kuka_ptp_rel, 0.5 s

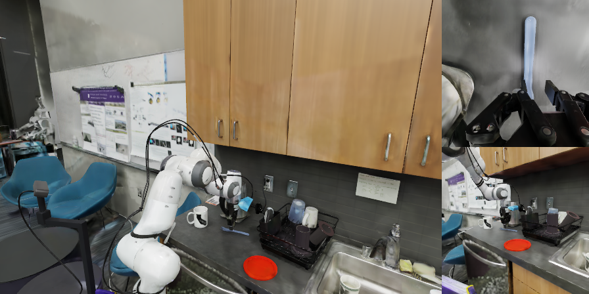R joints -17 25 4 -107 -2 131 -99, 614 -144 40, -2 1 -100, -100 6 2, 36. Camera -590 -442 794, 93 29 -22, 29 -96 0

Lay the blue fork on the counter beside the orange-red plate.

PTP_REL {A1 -0.02, A2 1.33, A3 -0.07, A4 -0.19, A5 -0.12, A6 1.52, A7 0.00}
GRIP(35.5)
